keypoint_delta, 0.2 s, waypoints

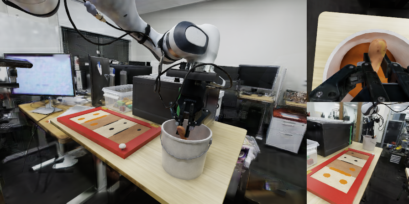R 104 214 421, -21 92 -33, -84 0 55, 23. Camera 354, 1 27 96, 100 -5 0

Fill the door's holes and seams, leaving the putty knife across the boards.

R498464498481501513519501488
